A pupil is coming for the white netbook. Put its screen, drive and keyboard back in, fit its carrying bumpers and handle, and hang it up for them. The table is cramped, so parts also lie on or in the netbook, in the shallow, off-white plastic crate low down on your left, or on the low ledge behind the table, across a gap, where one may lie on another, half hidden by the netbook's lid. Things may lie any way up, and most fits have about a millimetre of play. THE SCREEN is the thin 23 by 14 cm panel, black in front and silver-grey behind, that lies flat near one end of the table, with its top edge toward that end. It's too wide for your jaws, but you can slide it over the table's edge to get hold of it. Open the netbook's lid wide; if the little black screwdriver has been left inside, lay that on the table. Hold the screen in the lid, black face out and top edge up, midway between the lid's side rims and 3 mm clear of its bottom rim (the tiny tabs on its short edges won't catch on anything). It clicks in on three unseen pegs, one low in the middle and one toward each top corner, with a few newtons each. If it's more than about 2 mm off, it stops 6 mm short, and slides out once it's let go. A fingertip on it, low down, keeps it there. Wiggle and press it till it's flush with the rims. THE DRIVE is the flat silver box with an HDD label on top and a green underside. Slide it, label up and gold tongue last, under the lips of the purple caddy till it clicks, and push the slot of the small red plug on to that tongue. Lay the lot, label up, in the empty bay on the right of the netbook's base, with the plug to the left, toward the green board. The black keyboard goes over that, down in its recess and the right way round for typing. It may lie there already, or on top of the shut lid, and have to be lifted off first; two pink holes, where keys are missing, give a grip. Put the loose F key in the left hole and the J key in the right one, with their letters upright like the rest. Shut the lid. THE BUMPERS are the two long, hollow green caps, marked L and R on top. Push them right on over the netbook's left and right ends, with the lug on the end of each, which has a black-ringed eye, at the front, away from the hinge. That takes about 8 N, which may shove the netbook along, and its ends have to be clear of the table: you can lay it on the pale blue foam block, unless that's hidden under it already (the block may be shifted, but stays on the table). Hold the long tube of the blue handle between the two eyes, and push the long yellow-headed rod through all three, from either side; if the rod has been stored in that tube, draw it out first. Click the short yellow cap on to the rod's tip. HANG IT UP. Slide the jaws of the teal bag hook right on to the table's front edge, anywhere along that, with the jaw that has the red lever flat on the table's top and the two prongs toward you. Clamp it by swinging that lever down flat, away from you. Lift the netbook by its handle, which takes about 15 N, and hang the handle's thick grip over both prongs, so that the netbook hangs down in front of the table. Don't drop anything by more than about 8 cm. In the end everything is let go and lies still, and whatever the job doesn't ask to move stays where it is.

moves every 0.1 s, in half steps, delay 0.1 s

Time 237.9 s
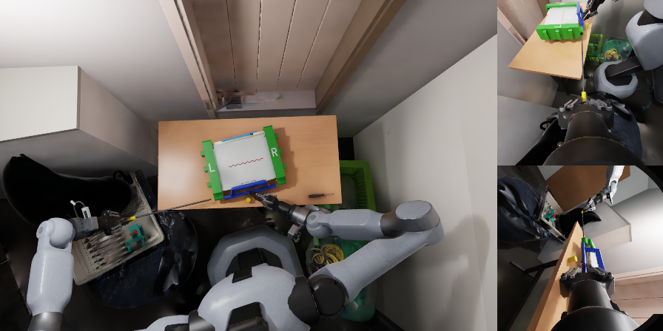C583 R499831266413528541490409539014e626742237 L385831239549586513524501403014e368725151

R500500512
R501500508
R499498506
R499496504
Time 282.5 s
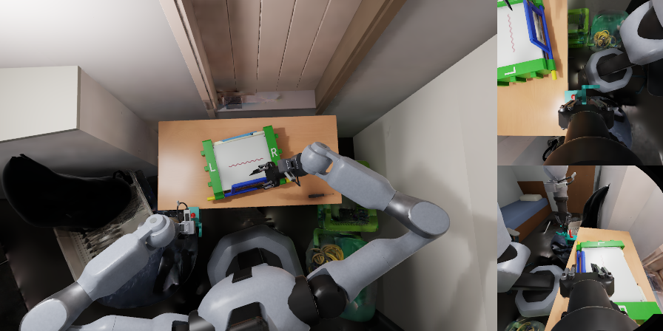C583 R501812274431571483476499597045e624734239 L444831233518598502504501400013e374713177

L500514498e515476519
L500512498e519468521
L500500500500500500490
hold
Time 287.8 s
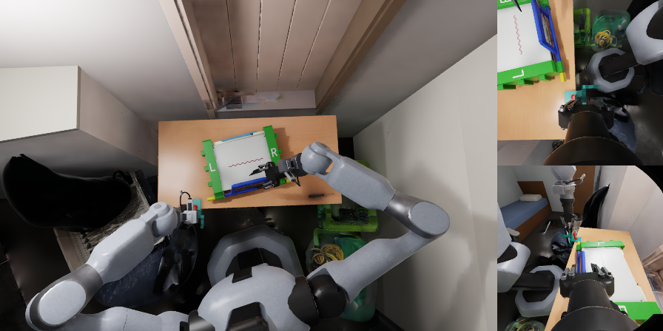C583 R501812274431571483476499597045e624734239 L446832241518598500502500400013e388696191

L499498516
L500498510
L502498511
L502498511e512492510
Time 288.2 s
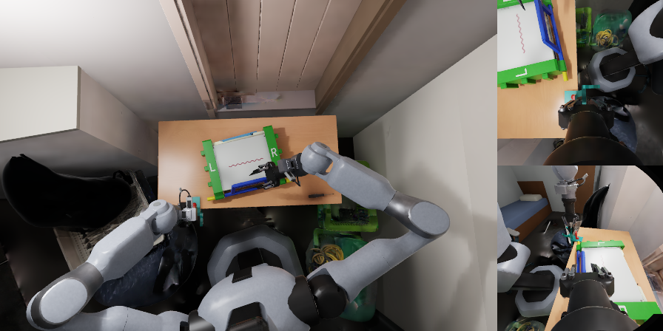C583 R501812274431571483476499597045e624734239 L445832243518598501502500400013e389695192

L504498515e514490513
L498498512
L498498512
L500498512
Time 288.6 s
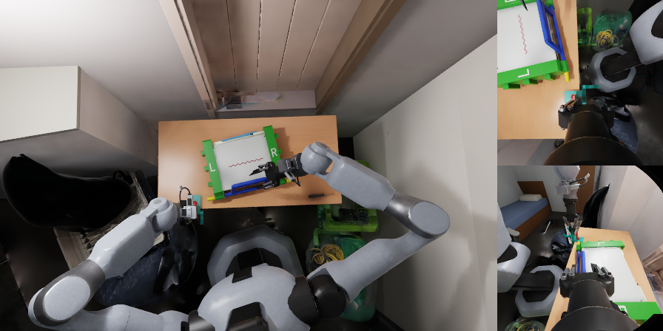C583 R501812274431571483476499597045e624734239 L445832245518598501502500400013e391694194

L500498514
L502498514
L504498515
L505498509
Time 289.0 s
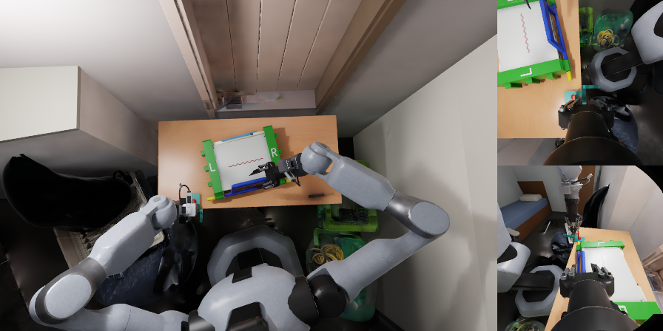C583 R501812274431571483476499597045e624734239 L445832247518598500502500400013e391695195

L503498509
L500500500500500500490
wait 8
L500500502500500500514
hold
L502500502500500500517
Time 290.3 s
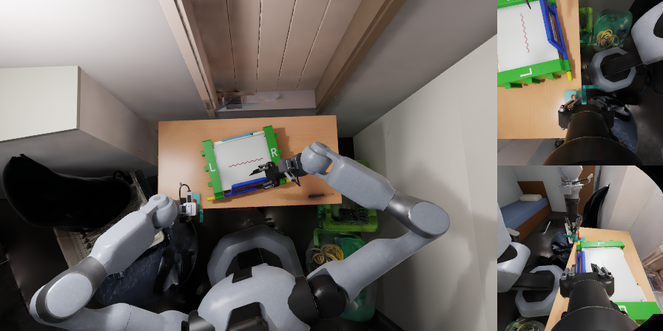C583 R501812274431571483476499597045e624734239 L445832247518598500503500400022e391695196

L502500500500500500508
L501496496500500500524
L499492492500500500521
L498488487500500500535
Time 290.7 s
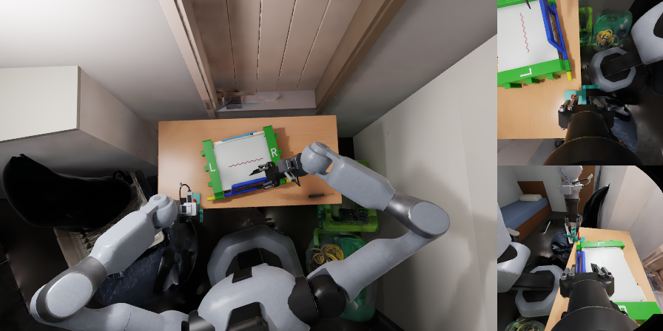C583 R501812274431571483476499597045e624734239 L445832247518598500502499400041e391694195

L496488487500500500524
L496488487500500500535
L496488489502500500524
L497492493502500500515
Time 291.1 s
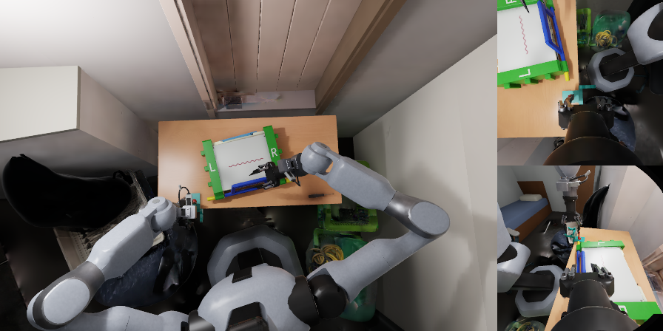C583 R501812274431571483476499597045e624734239 L445829244518598500502499400086e391693192

L498496498
hold
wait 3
L499500508
L499500516
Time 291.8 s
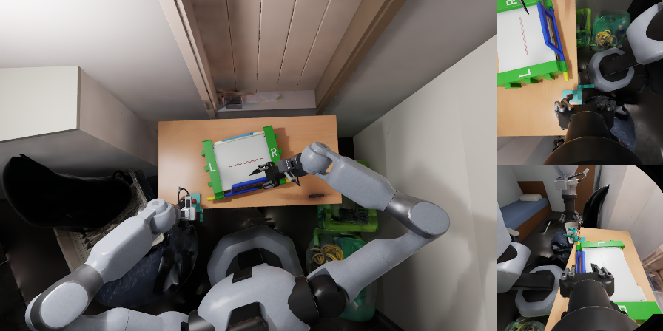C583 R501812274431571483476499597045e624734239 L444829244518598500502500400089e391693192

L501502520
L503502521
L501504520
L501506520
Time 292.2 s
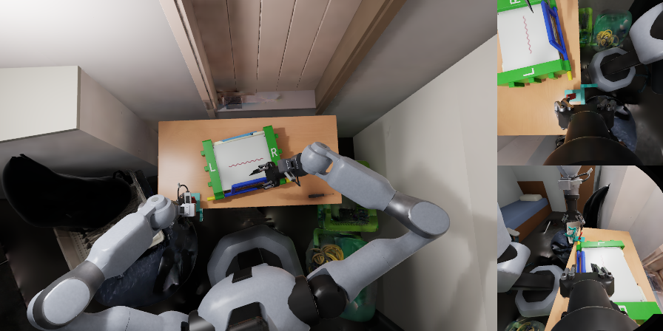C583 R501812274431571483476499597045e624734239 L444829247518598500502500400089e391693193

L501508518
L503510519
L503512519
L503512517
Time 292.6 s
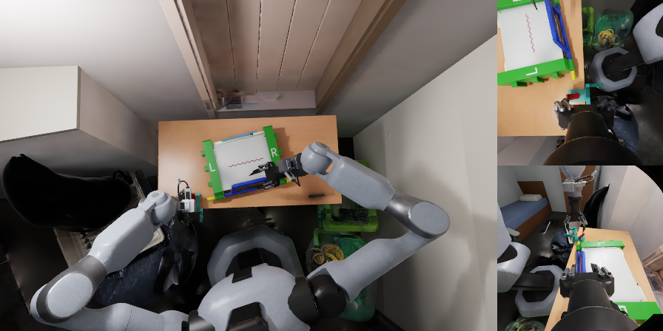C583 R501812274431571483476499597045e624734239 L444830250518598500502500400089e392694196

L502514514
L502516514
L502516513
L502516513
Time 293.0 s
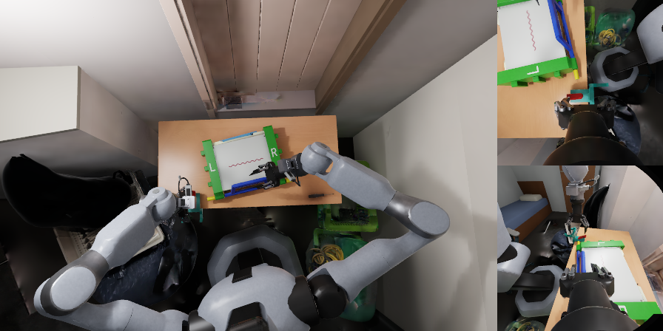C583 R501812274431571483476499597045e624734239 L444833253518598500503500400089e393696199

L503512509
L501510504
L502510502
L500512502
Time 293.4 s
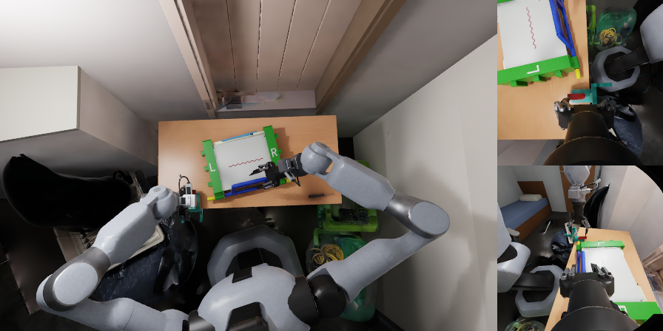C583 R501812274431571483476499597045e624734239 L444835254518598501503500400089e393697201

L500514502
L500510502
L500510500
L498512500
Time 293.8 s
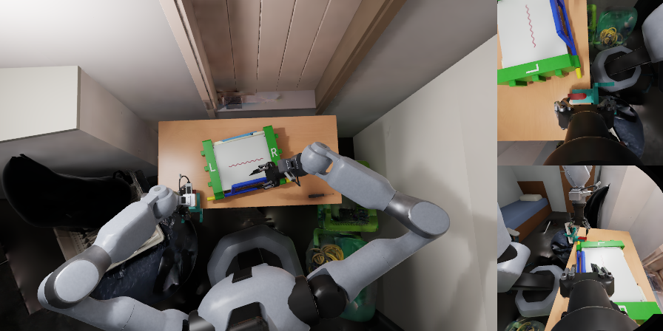C583 R501812274431571483476499597045e624734239 L443837255518598501502500400090e393698202

L498510500
L498510498
L499508496
L499508496
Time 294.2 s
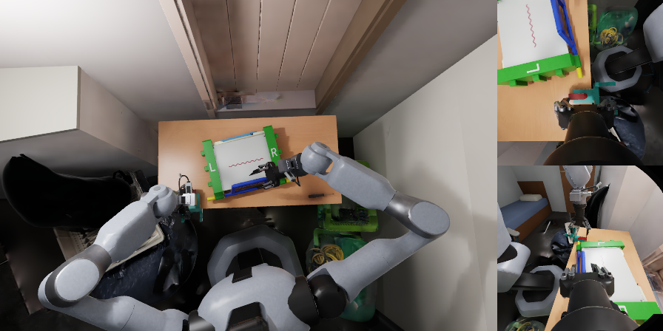C583 R501812274431571483476499597045e624734239 L443837256518598501502501400090e393698201

L499508496
L499508494
L499506494
L499506494
L499508494
L499508494
L499506494
L499506494
L499506494
L499506494
R496506497 L499486496
R490510496 L497466495
R481522493498500502500 L490422500
R473532489 L485388506502500498500
R483534491 L440412506
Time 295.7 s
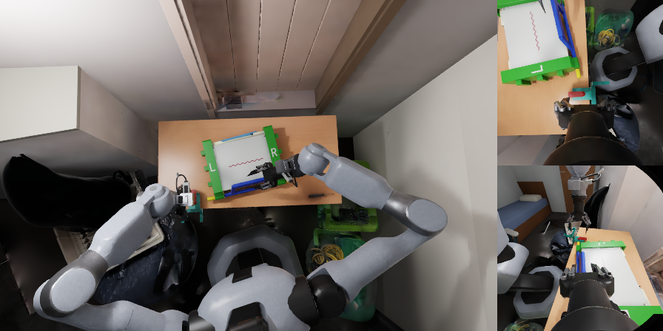C583 R498816273431570483476500597045e622734241 L441824255518598500502500400090e391694194

R491526494 L397452498e457502420
R496516499 L370478490e450522424
R500510500 L373478496
R503506494500500500485 L373478494
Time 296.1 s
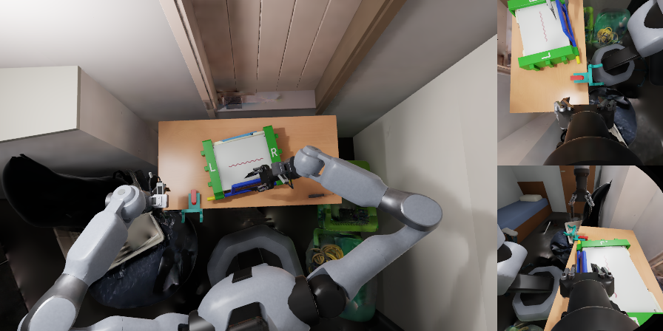C583 R496819272431570483476500597045e621734243 L422817254518598501501500400090e386693181

R504504487500500500485 L369478494500496502500
R505502481500500500474 L369478494
R505500481500500500482 L369478496e470534460
R505500481500500500473 L369480496e471536467
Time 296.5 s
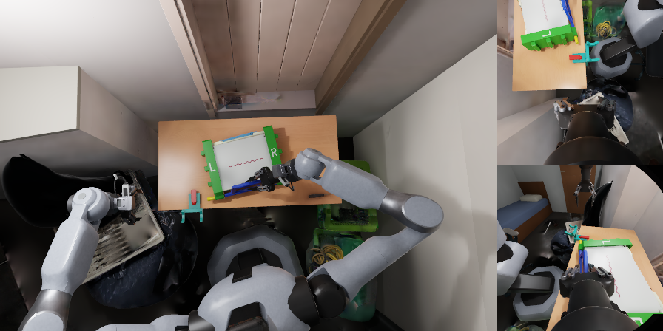C583 R497819269431570482476500597019e622735241 L393812251517598500501499400090e380697171

R505500481500500500481 L372480498
R504502487500500500486 L387482495
R503502494500500500487 L402488493
R502502498498500498487 L434492497
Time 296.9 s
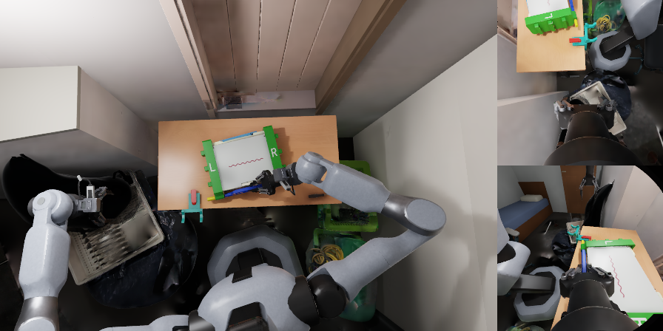C583 R498819267430570483476500597014e623735240 L371808250518598501502501400090e377701167

L456496496
L480500497
R503502496 L494502499e503496507
Le505494509
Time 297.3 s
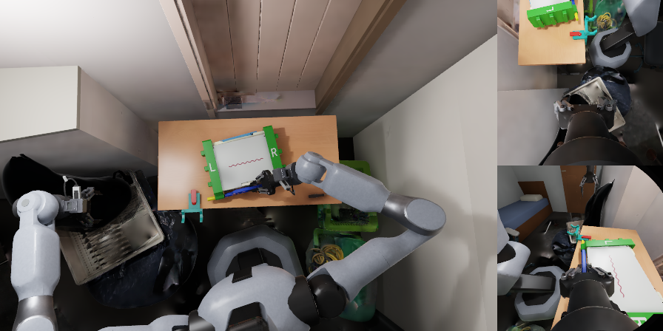C583 R498819267431570483476500597014e623735240 L365808250518598501503501400090e376702167

hold
hold
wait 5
R500494498
R501486496
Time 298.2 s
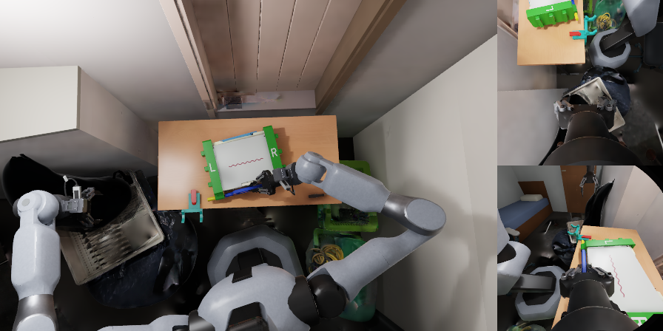C583 R498819267431570482476501597014e624735240 L365808250518598501503500400090e377702168

R501470496506500503490
R499456496510498504490
R497438493515498507490
R492422497521498508490
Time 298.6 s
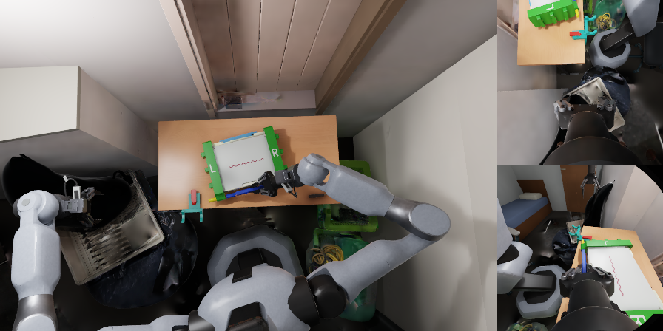C583 R500813265431571486476496597014e627735235 L365808250518598501503500400090e377702168

R492410501521498508490
R489404504519498507490
R487402514513498506490
R486400522509498506490
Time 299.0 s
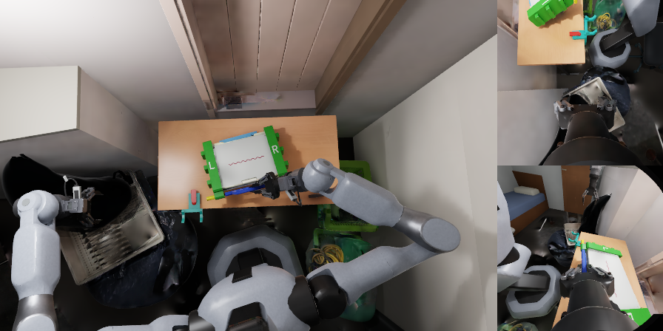C583 R499800266430571492476487596014e630735230 L365808250518598501503500400090e377702168

R484402536507498505490
R482406548505500505490
R480414559
R480418568
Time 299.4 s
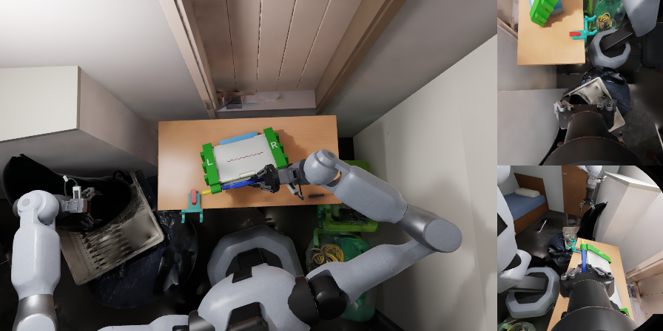C583 R497784271429570493475485596014e627731233 L365808250518598501503500400090e377702168

R479424577502500502490
R476430583498500502490
R475436589496502501490
R475440589493502503490
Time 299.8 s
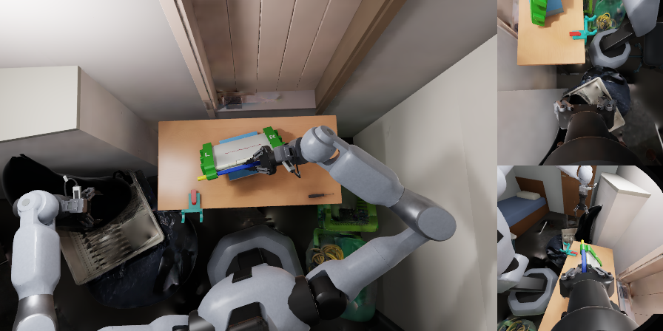C583 R494773284430571490474489596014e619724242 L365808250518598501503500400090e377702168

R475446585489502502490
R476448579488502500490e431452547
R478450567490502500490e439454536
R484450558494502501490
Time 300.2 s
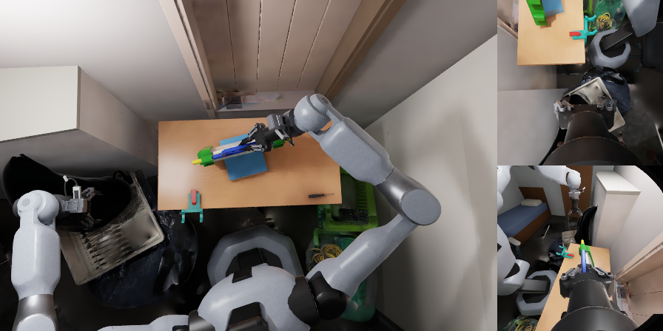C583 R490766300432572482475500597014e607716252 L365808250518598501503500400090e377702168

R487452542
R486456532503500507490
R488462520505500507490
R489466514505500505490e491476494
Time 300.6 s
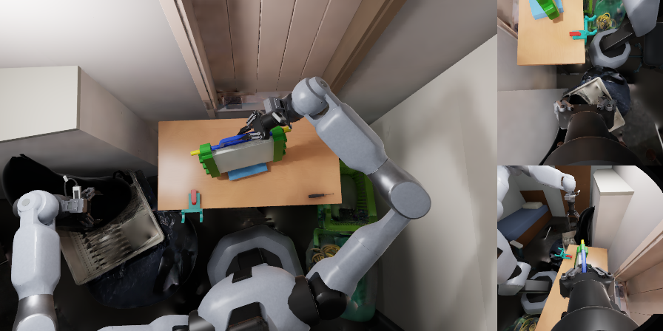C583 R490762305433571481475503597014e601712255 L365808250518598501503500400090e377702168

R488468508505500505490e493474493
R489472506505500505490
R491476505503500505490
R491478503503500507490
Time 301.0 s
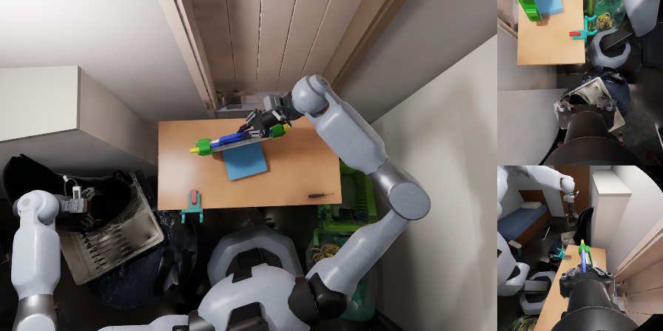C583 R490761306433572481476502597014e600710255 L365808250518598501503500400090e377702168

R489476502503500507490
R489476504503500505490
R493482507
R495488505
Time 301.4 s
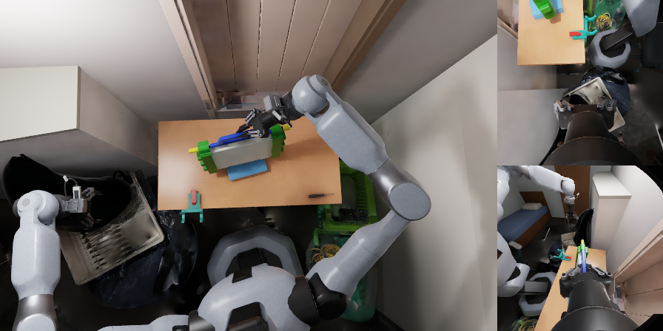C583 R489759306432571482475501597014e600709255 L365808250518598501503500400090e377702168

R498494502
R498496498
hold
hold
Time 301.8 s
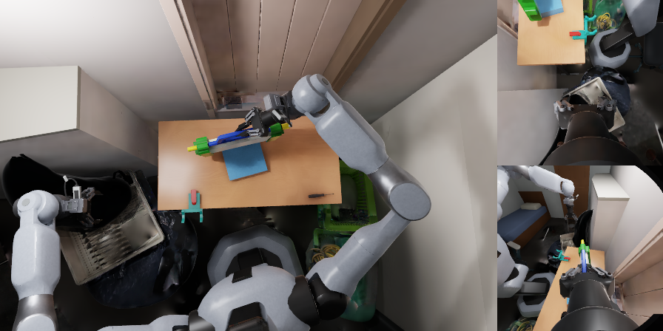C583 R488758306431570482476500597014e600709254 L365808250518598501503500400090e377702168

hold
hold
hold
hold
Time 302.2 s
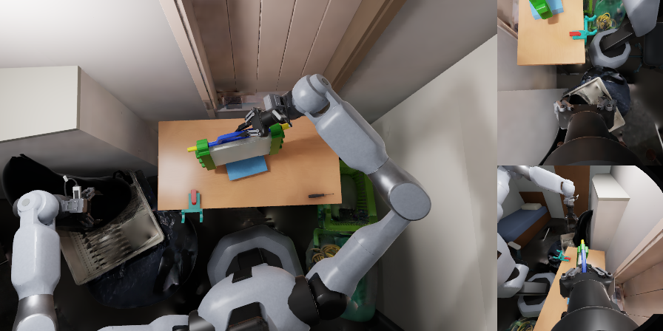C583 R488758306431570482476501597014e600709254 L365808250518598501503500400090e377702168

hold
hold
hold
hold
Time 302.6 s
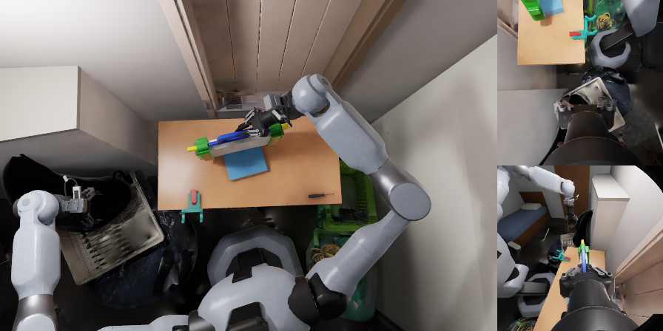C583 R488758306431570482476501597014e600709254 L365808250518598501503500400090e377702168

hold
hold
hold
hold
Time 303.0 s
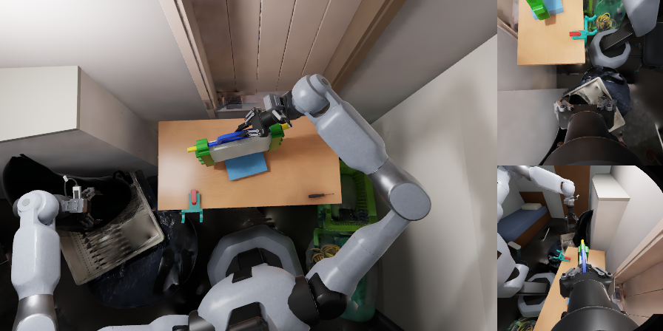C583 R488758306431570482475501597014e600709254 L365808250518598501503500400090e377702168

hold
hold
hold
hold
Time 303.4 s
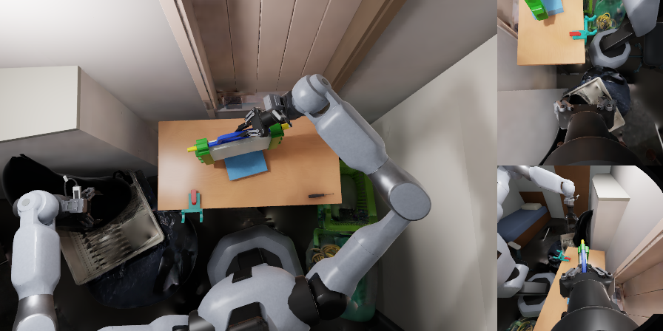C583 R488758306431570482475501597014e600709254 L365808250518598501503500400090e377702168

hold
hold
hold
hold
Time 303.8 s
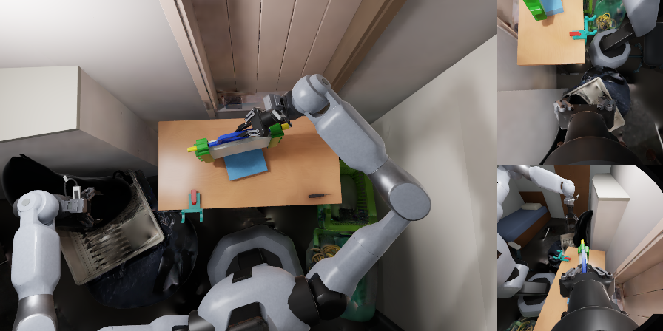C583 R488758306431570482475501597014e600709254 L365808250518598501503500400090e377702168

hold
hold
hold
hold
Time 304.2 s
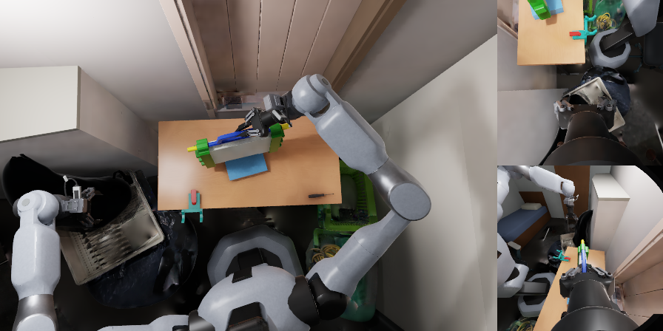C583 R488758306431570482476501597014e600709254 L365808250518598501503500400090e377702168

hold
hold
hold
hold
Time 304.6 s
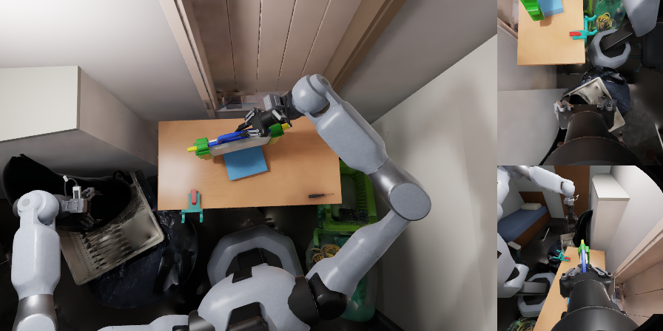C583 R488758306431570482476501597014e600709254 L365808250518598501503500400090e377702168

hold
hold
hold
hold
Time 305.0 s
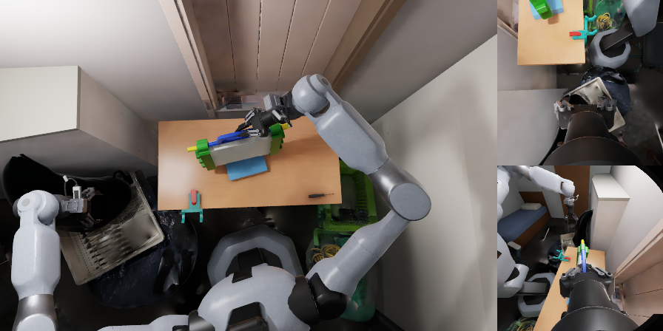C583 R488758306431570482476501597014e600709254 L365808250518598501503500400090e377702168

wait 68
R493496493
R488492486
R476486472
R468480460
R455476442e496472485
